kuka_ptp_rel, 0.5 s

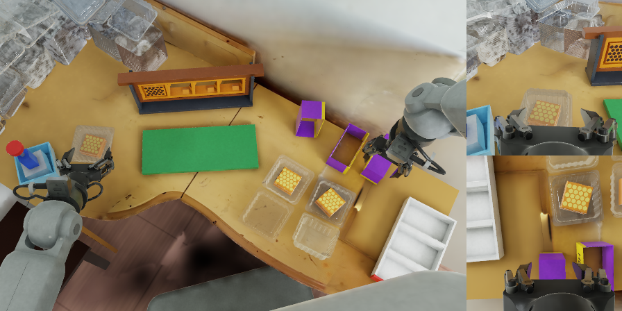R joints 65 40 -150 98 7 13 -30, 381 -424 89, 0 -1 -100, 75 66 0, 69. L joints 46 -47 5 -88 -47 24 -12, 606 248 76, 81 -17 -56, -23 -97 -2, 88. Camera 115 8 1083, 36 -9 -93, -25 -97 0

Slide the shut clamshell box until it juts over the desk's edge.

L: PTP_REL {A1 -5.00, A2 3.85, A3 1.29, A4 2.29, A5 -2.09, A6 6.56, A7 9.53}
L: GRIP(89.2)
